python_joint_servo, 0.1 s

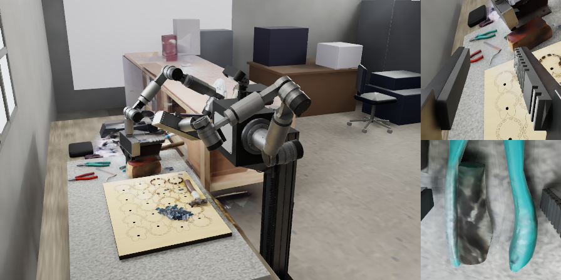R joints 29 103 -83 -71 -9 -47 5, 554 -362 17, 3 -11 -99, -26 96 -12, 67. L joints -84 59 100 -108 -43 -71 -38, 490 200 388, 16 -92 -35, -88 2 -47, 27. Torso joints 648. Base. Head 0 51. Camera 790 1516 835, -32 -88 -34, -94 34 0
right.servo_j([0.509, 1.790, -1.455, -1.245, -0.153, -0.824, 0.091])
right.gripper.move(0.067)
left.servo_j([-1.466, 1.030, 1.745, -1.892, -0.753, -1.244, -0.655])
left.gripper.move(0.027)
torso.move(0.648)
base.move(0.000, 0.000, 0.000)
head.move(-0.001, 0.899)

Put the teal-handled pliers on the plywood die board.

right.servo_j([0.509, 1.792, -1.454, -1.245, -0.150, -0.824, 0.090])
right.gripper.move(0.027)
left.gripper.move(0.026)
head.move(0.000, 0.897)
